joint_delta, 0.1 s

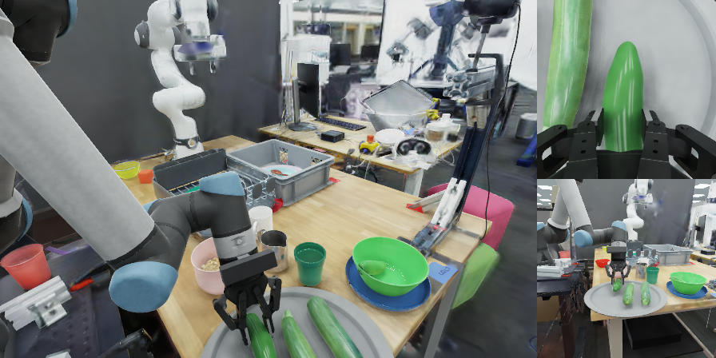R joints -215 -58 128 -169 -114 68, 427 -260 38, -11 -42 -90, -96 27 -1, 32. Camera 255 -545 506, 56 71 -42, 77 -64 -6

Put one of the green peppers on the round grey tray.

R500507505490498498468
